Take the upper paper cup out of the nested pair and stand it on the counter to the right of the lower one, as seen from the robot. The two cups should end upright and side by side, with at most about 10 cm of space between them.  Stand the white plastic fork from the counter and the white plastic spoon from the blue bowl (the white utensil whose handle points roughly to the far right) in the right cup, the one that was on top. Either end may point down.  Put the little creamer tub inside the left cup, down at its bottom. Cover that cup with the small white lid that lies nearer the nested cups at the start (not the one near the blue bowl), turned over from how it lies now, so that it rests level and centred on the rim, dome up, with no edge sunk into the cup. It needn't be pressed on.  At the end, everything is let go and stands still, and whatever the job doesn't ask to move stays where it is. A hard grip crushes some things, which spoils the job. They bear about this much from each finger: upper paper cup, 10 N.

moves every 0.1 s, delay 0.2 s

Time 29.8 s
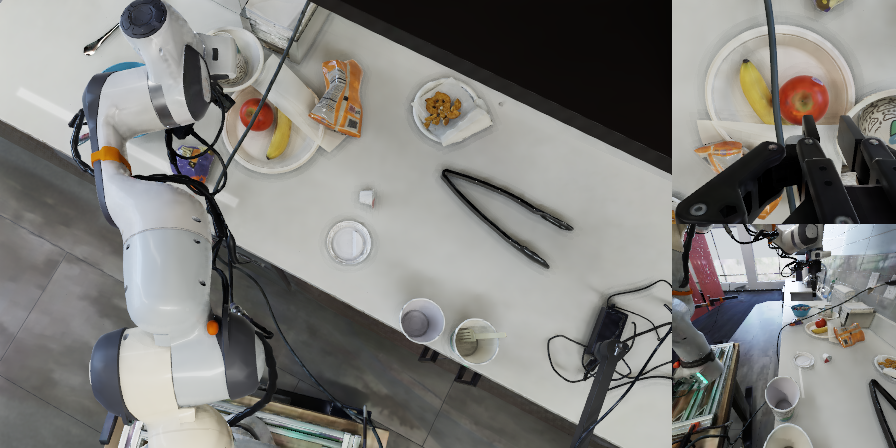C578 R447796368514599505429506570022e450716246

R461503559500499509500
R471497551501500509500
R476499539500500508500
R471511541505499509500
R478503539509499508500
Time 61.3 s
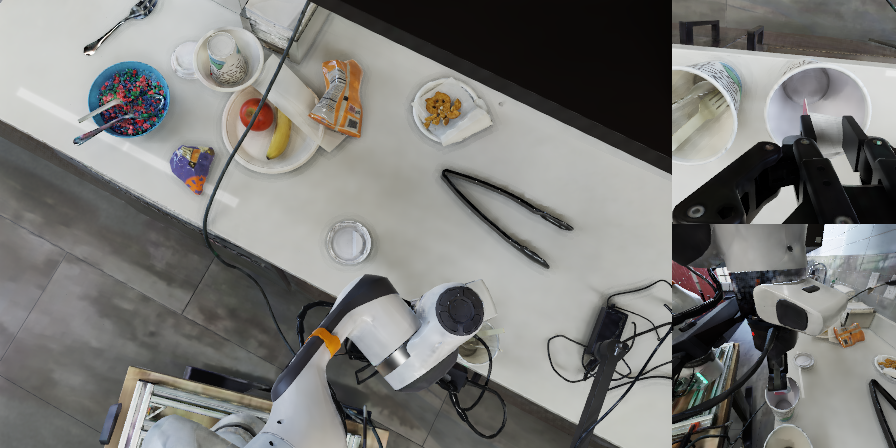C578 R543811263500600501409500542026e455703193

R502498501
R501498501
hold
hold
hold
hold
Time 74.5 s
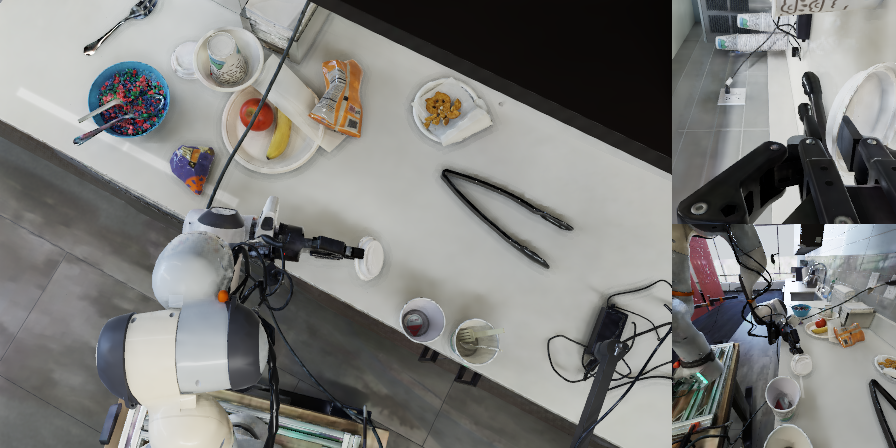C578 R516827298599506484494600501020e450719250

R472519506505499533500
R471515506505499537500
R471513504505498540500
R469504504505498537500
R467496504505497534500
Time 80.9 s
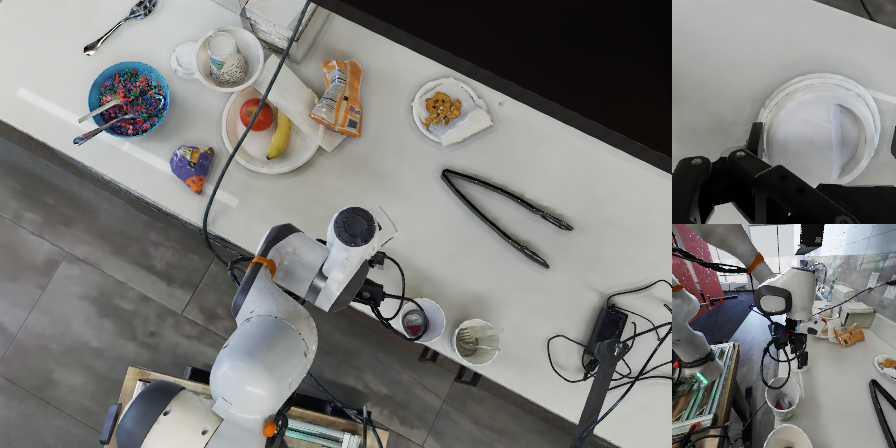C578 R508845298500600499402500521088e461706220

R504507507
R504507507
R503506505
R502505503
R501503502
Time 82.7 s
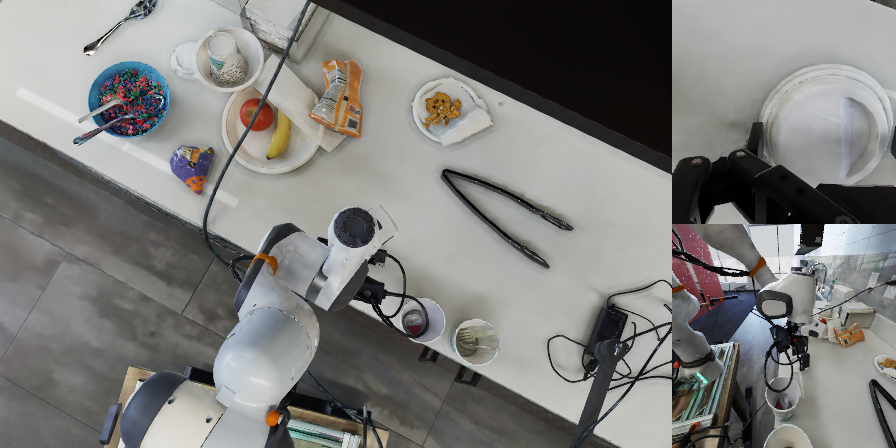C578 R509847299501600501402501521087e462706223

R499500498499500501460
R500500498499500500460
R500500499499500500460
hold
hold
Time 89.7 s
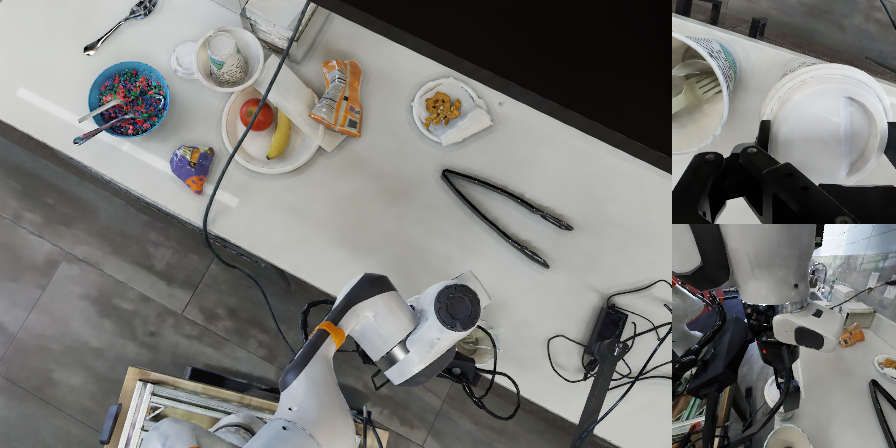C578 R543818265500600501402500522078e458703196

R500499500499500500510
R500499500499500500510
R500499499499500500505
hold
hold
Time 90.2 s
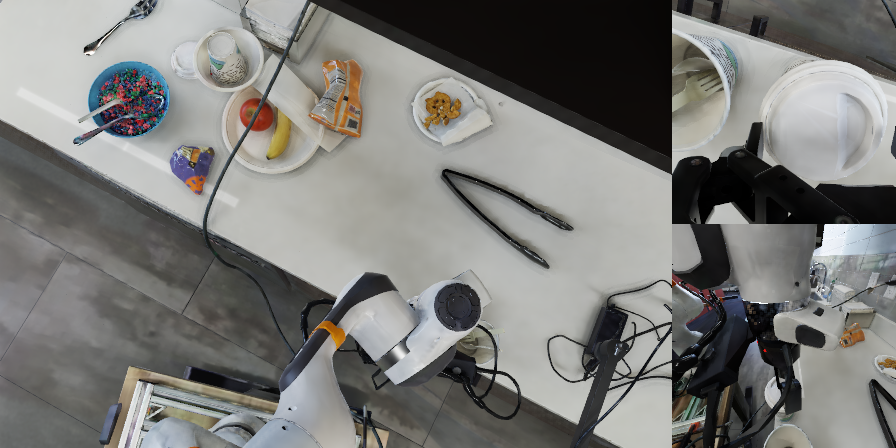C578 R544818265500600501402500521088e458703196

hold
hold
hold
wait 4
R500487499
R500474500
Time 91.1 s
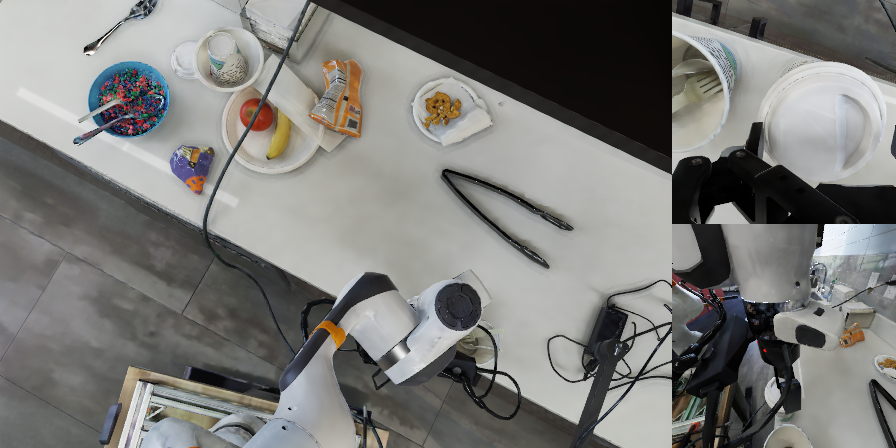C578 R543818265500600500402500521088e458703196

R493459498
R485448497
R477445494
R473447492
R478463493
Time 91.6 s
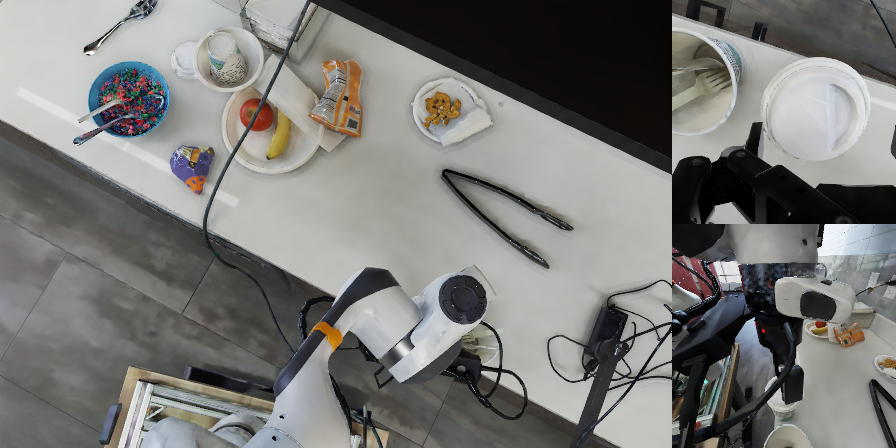C578 R543808264499600498402500521088e456703193

R485480495
R491493497
R494501498
R495503499
R495503499
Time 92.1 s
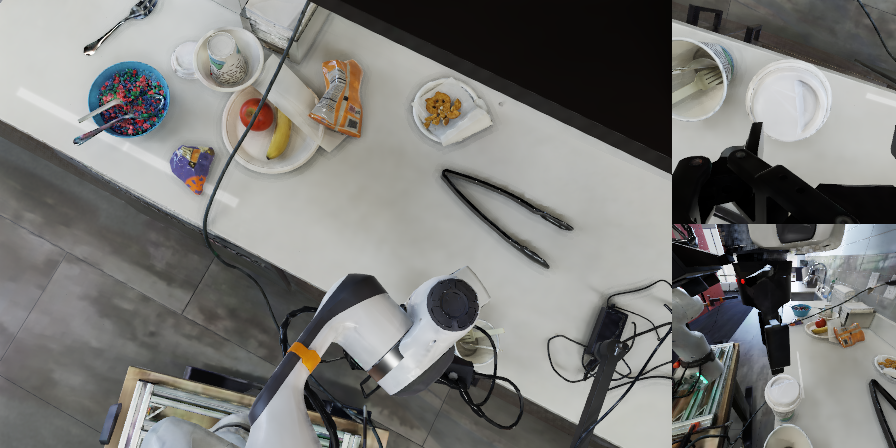C578 R538796263500600499402500521088e450704185

R495503499
R496502499
R497500500
hold
hold
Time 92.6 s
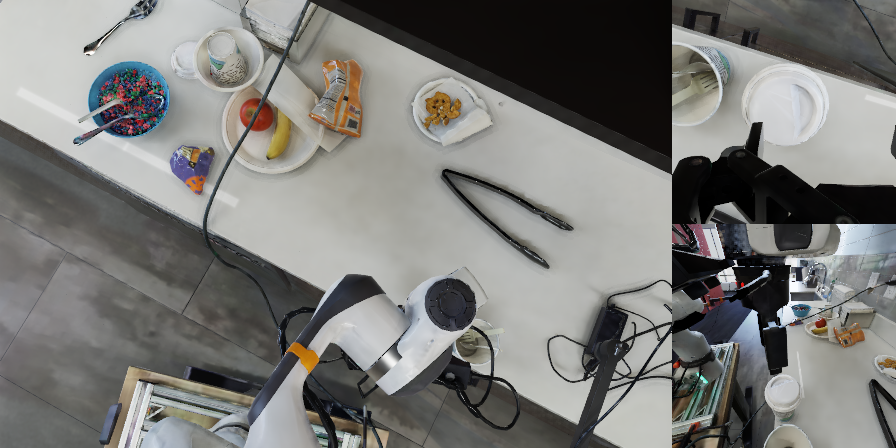C578 R536797262499600499402500522088e450704184

R501500501
R502500502
R502501502
R502501502
R502501501
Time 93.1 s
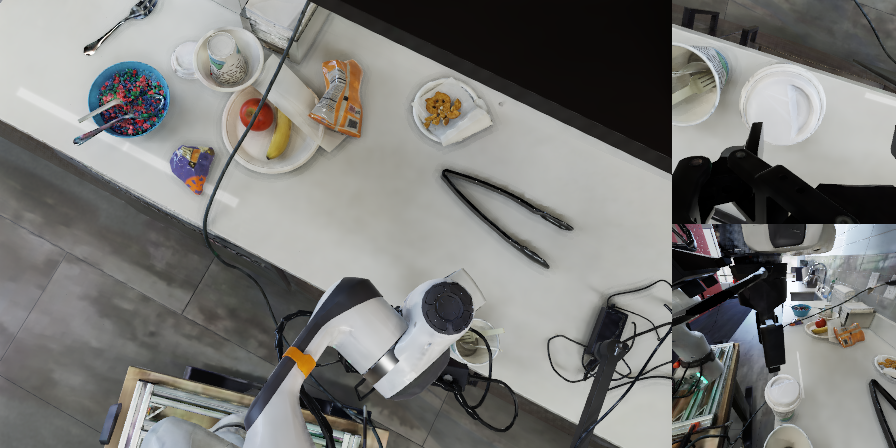C578 R536797262500600500402500522088e449705183

hold
hold
hold
hold
hold
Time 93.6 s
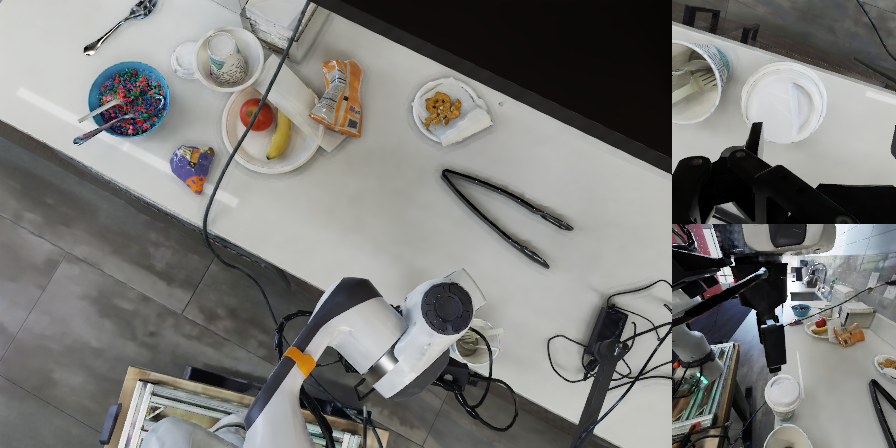C578 R536797263500600500402500521088e449705183

hold
hold
hold
hold
hold
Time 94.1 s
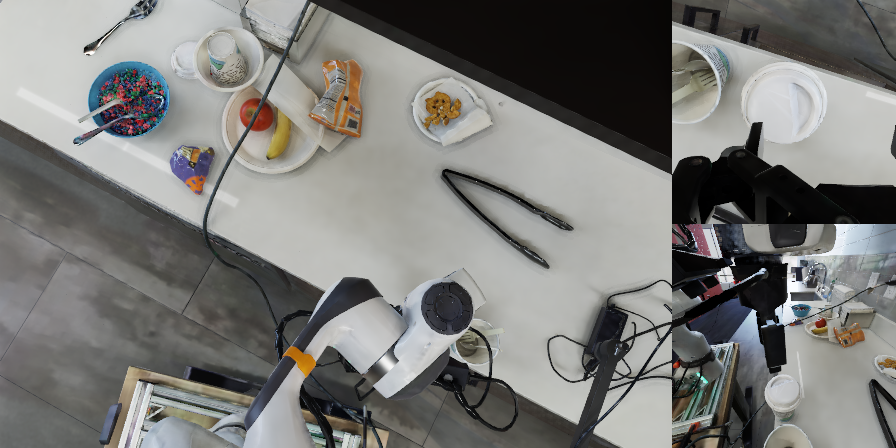C578 R536797263500600500402500521088e450705183

hold
hold
hold
hold
hold
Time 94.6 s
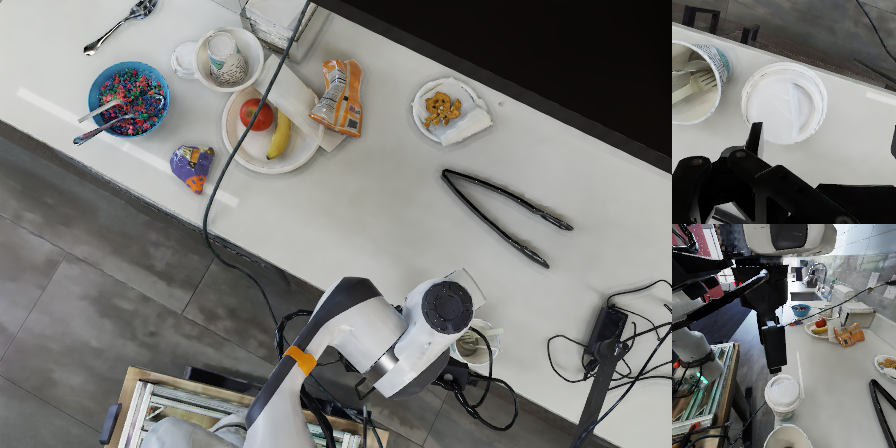C578 R536797263500600500402500522088e450705184

done
